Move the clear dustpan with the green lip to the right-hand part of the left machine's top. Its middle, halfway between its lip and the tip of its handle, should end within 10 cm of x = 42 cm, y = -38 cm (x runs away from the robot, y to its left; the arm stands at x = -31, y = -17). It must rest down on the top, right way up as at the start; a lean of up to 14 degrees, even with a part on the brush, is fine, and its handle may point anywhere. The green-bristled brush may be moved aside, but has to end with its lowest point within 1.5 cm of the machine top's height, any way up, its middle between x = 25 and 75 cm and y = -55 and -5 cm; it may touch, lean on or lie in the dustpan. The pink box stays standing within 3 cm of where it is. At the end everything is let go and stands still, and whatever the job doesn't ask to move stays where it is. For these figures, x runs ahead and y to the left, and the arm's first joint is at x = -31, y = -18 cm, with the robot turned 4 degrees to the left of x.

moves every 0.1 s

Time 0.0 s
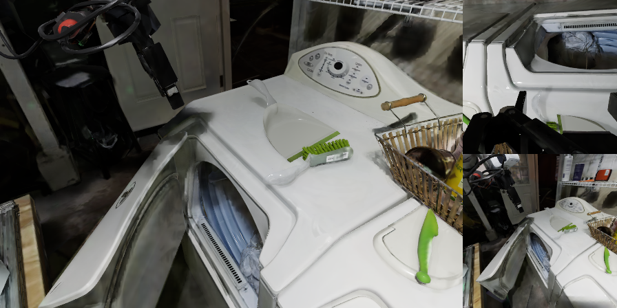C537 R474555368529595494460518590083e350469319

R518510502502497498500
R536521505503493496500
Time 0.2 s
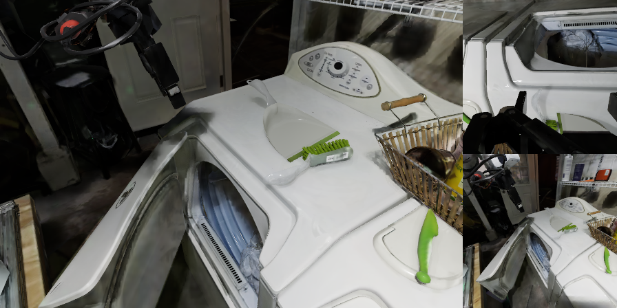C537 R476555369531595496459517590083e351468319

R551531505504490494500
R559539505504489494500
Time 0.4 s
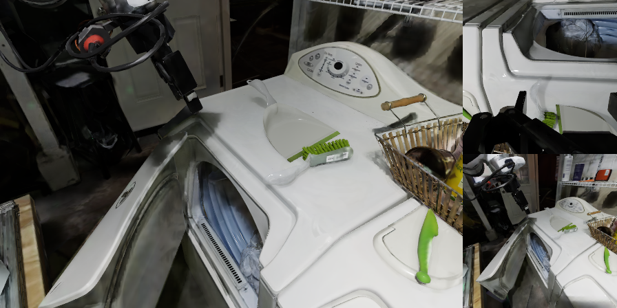C537 R483559370535594500456516588083e357467321

R562541505504488494500
R563539506504488494500
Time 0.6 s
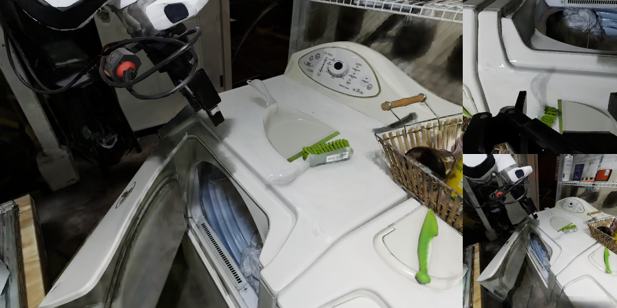C537 R492565370538592504452516586083e365467324

R563537509504487494500
R564535511504487494500
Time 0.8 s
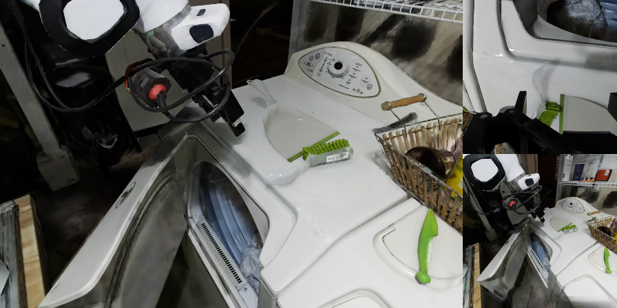C537 R500571371540591509447515583083e374467327

R565535512504487494500
R566535511504488493500
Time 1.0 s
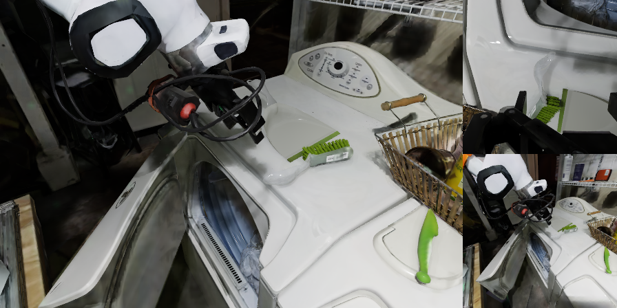C537 R509576372542589514443514581083e383469331

R567535511504488493500
R567536510503488492500
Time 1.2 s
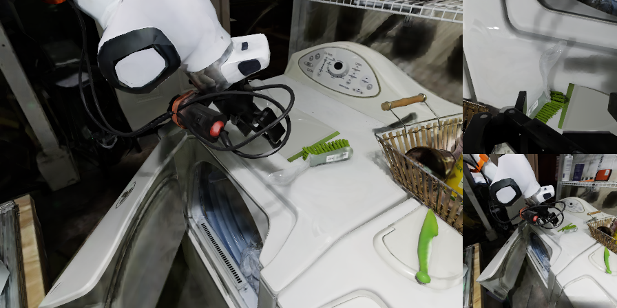C537 R518581373545588519439514578083e391471335

R550525508502491494500
R533515505501494496500
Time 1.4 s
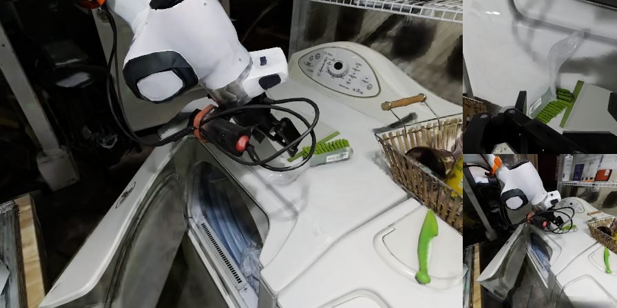C537 R525586374546586522436515575083e399475338

R518505503500496498500
R508498502500497498500
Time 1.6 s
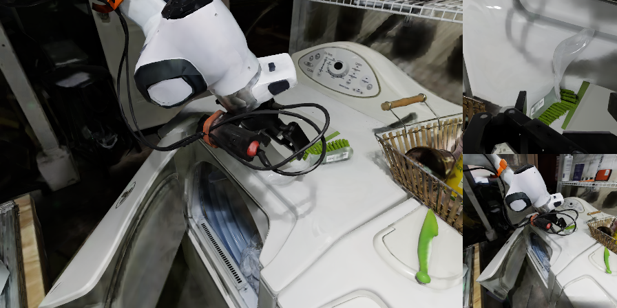C537 R527587375546586522435516574083e401476339

R504496502
R501497501
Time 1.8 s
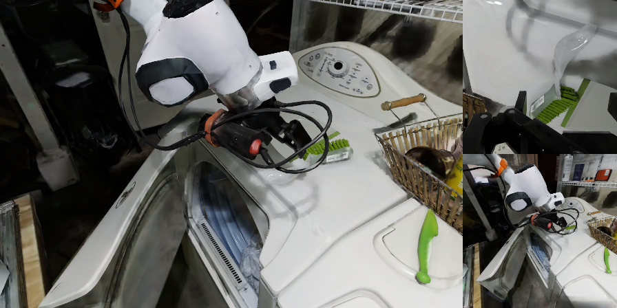C537 R528586375547586523435516574083e402476339

hold
hold
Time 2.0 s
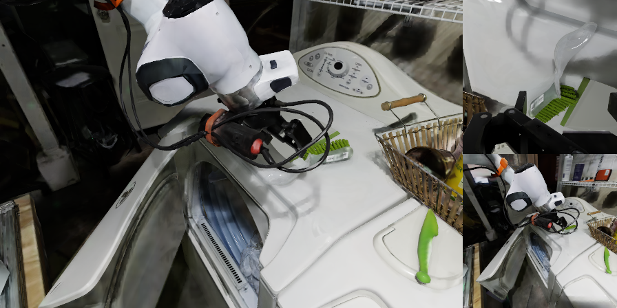C537 R528586375547585523434516573083e402476339

hold
hold
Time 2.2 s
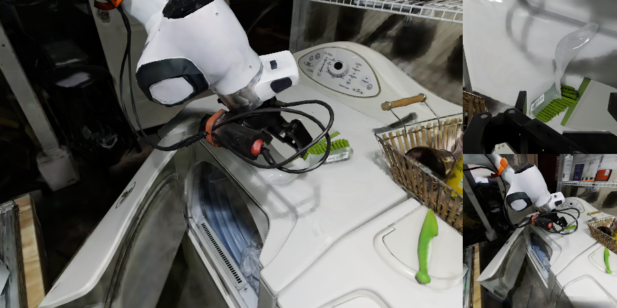C537 R528586375547585523434516573083e402476339

hold
hold
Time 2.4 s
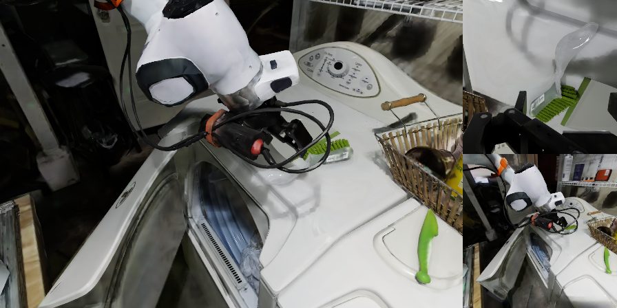C537 R528586375547585523434516573083e402476339

R506513504500501500472
R513525508500501500472
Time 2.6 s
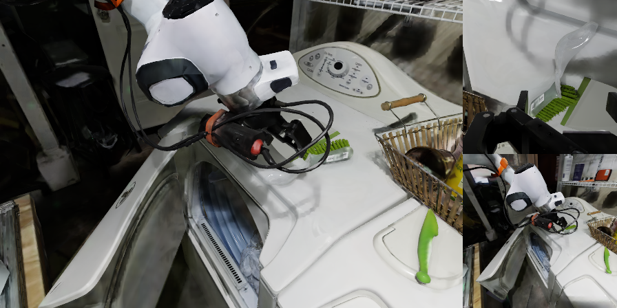C537 R528587375547585523434516574076e402477339

R517532510500501500475
R523540513500500500485
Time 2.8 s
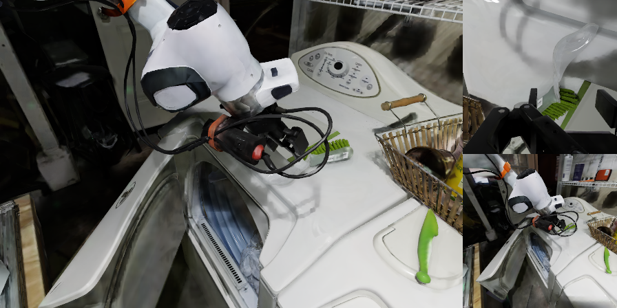C537 R529591377547585523434516574059e405478340

R528544514500500500493
R528539513
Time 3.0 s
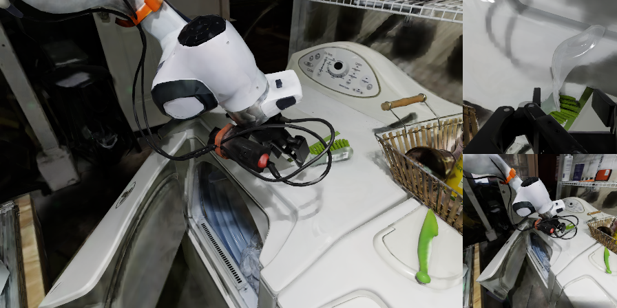C537 R532597379547585523434516574055e410482342

R527536511
R525532510
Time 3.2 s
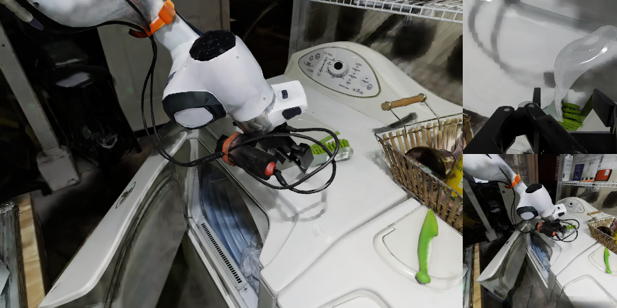C537 R535602380547585523434516574055e415485343

R519522507500500500460
R514513505500500500460
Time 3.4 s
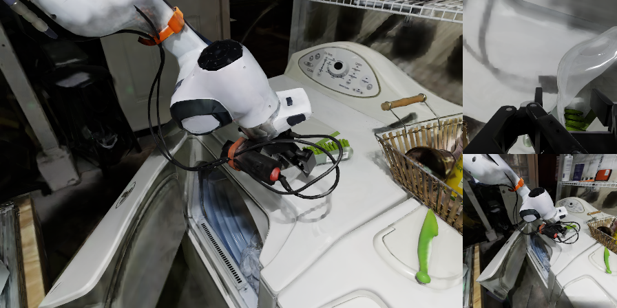C537 R537605381546586523434516574048e417488344

R510506503500500500460
R507502502500500499460
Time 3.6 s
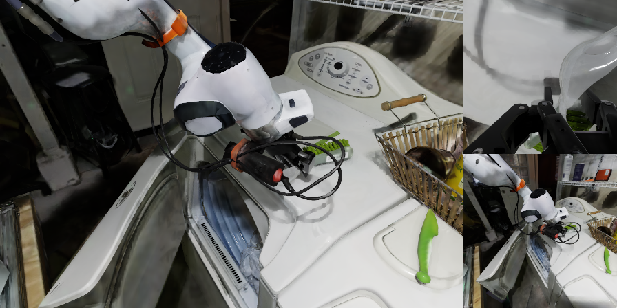C537 R538606381547585523434516574029e418489344

R505502502500500500466
R503503501500500500475
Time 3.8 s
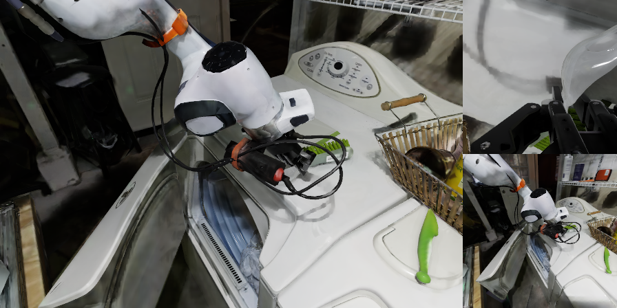C537 R538605381547585523435516574014e418489344

R503504501500500500484
R502504501500500500489
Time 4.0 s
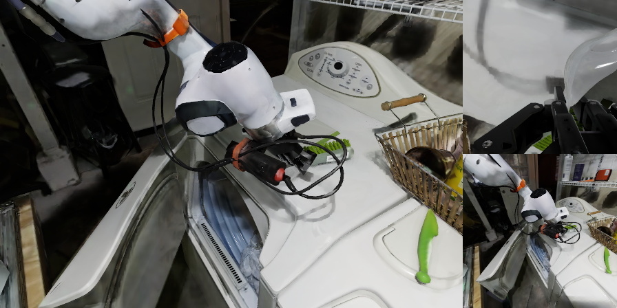C537 R539605381547585523435516574011e419489344

R501503500500500500489
R500503500500500500489
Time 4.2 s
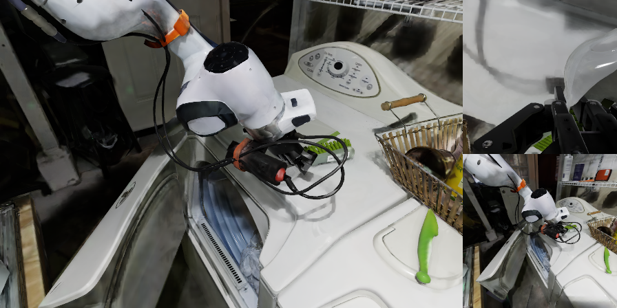C537 R539606381547585523435516574011e419489344

R499503500
R499503500
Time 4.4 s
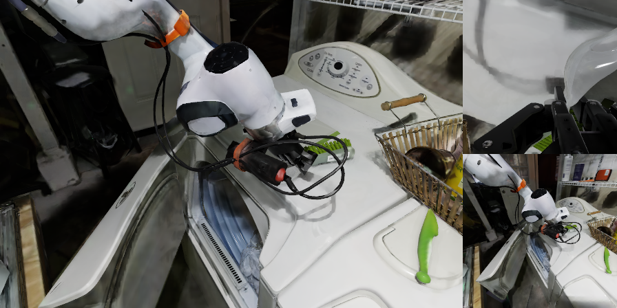C537 R539606381547585523435516574011e419489344

R499503500
R499502500
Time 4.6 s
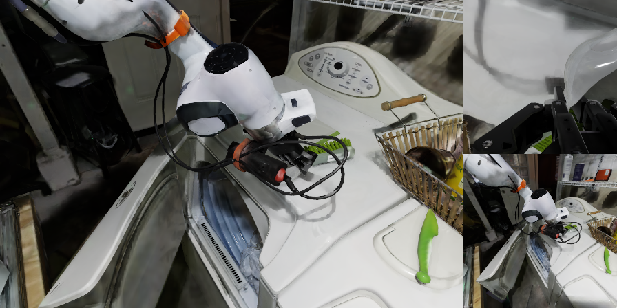C537 R539606381547585523435516574011e419489344

R505492504
R511482508
R517472511
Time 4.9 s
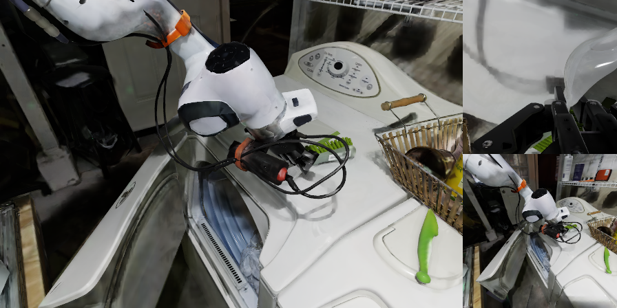C537 R541605382548585523434517574011e419490345

R521463514
R516468511
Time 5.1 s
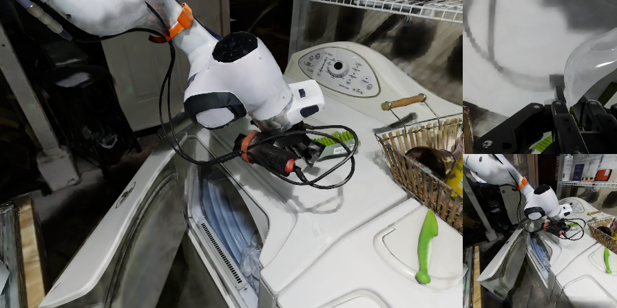C537 R544601384548585524434517573011e419490346

R510477507
R503486503
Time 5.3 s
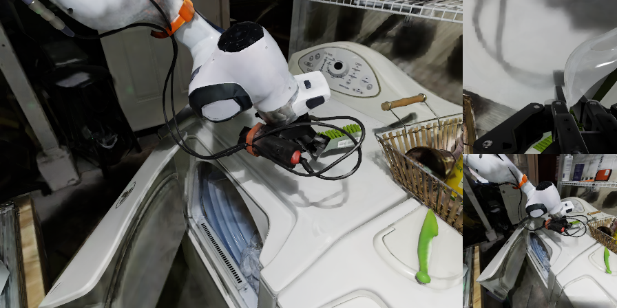C537 R546598385548584524434517573011e419490346

R500491500499502502490
R499492500
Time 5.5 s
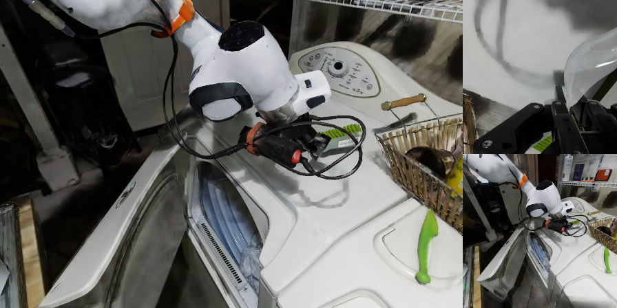C537 R546598385548585524434517573011e419490347

R499492500
R499492501
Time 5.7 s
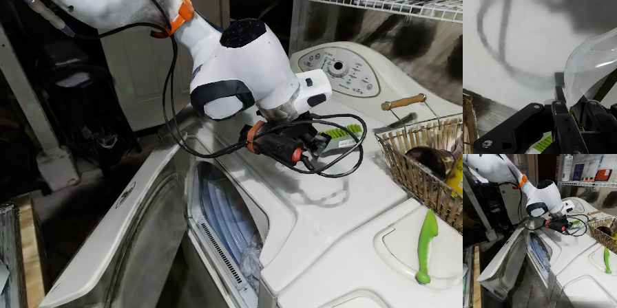C537 R546598385547585523434517573011e419490347

R498493501
R498495500
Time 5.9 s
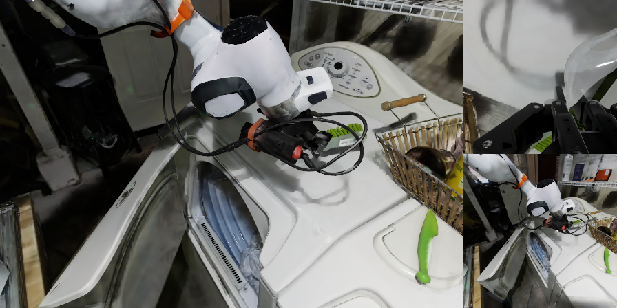C537 R546597386547585523434517574011e418490347

R497496499
R497497499
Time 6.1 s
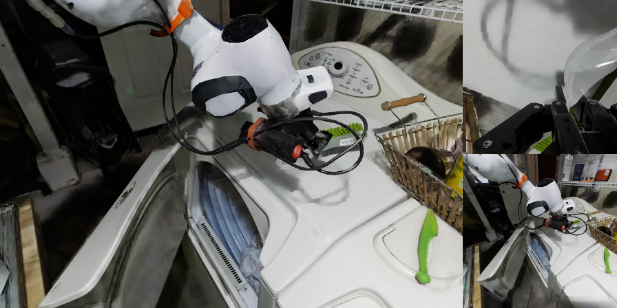C537 R546597386547585522435517574011e418489347

R497498499
R497499499
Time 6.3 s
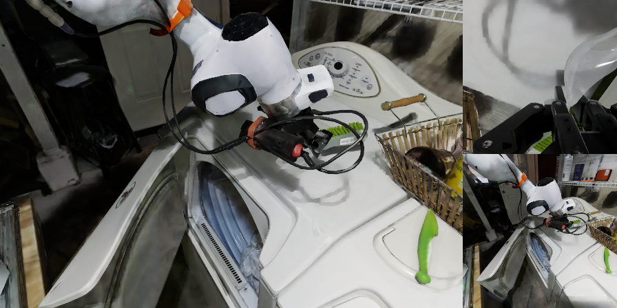C537 R546596386547585523435516574011e418489347

R497500499
R497501499
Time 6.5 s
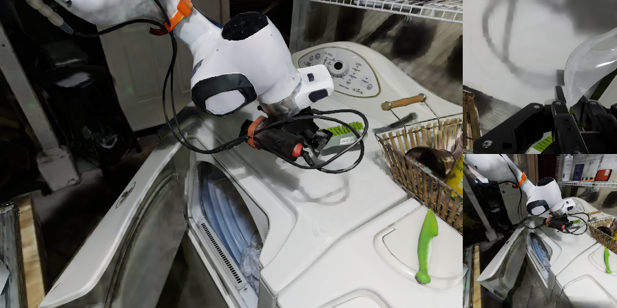C537 R546596386547585523435516574011e418489347

R497501499
R498501499
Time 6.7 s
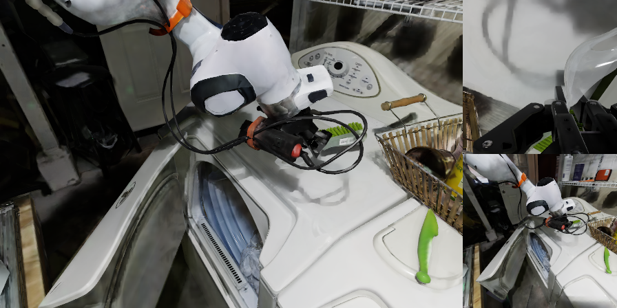C537 R546596385547585523435516574011e418489347

hold
hold
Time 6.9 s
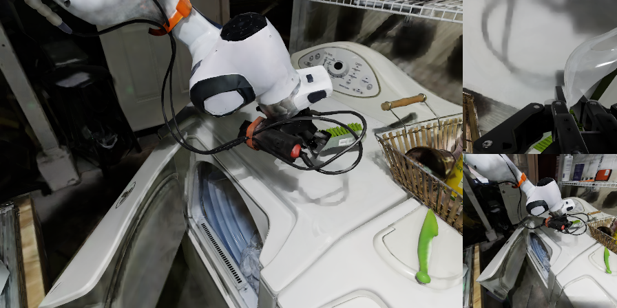C537 R545597385547586523435516574011e418489347

hold
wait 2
R518500511500502500490
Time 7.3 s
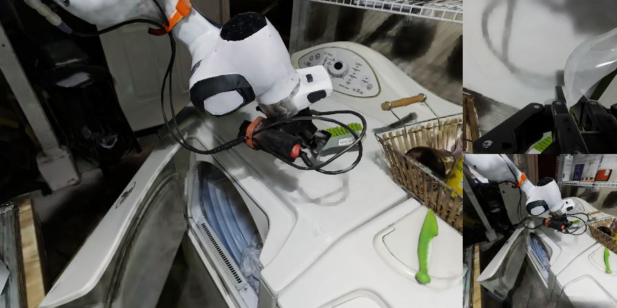C537 R545596385547586522435516574011e418489347

R536500522500505500490
R553502533500507500490
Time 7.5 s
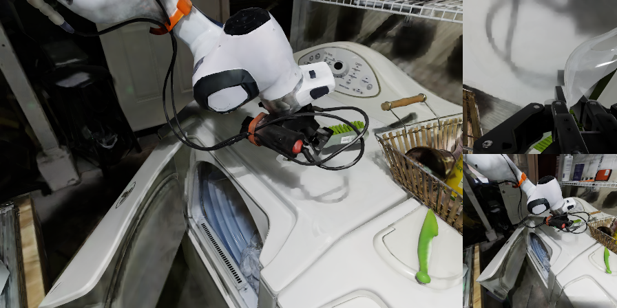C537 R548595387547586522436516576011e418490349

R566507540500508499490
R572517543500508499490
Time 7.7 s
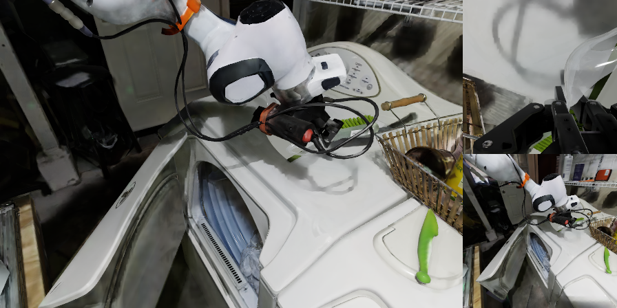C537 R555593392547586520439515578011e422495352

R574526542499508499490
R560534533499506498490
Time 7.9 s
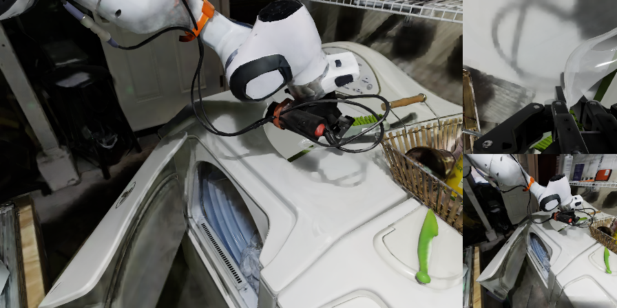C537 R561595396547586519442514580011e425501355

R547539524499503498490
R531536517
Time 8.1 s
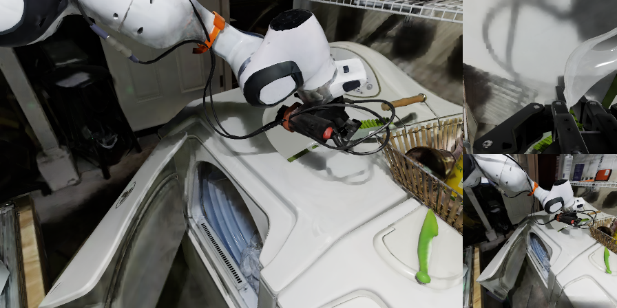C537 R567599399548586517444515582011e430509358

R521529511
R515518508500500499539
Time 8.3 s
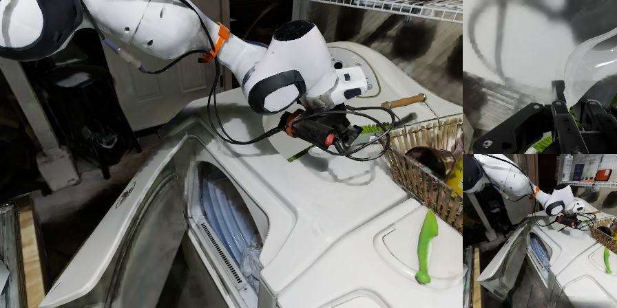C537 R570604401549586517444516582011e432514359

R512510506500500499539
R510506505500500499538
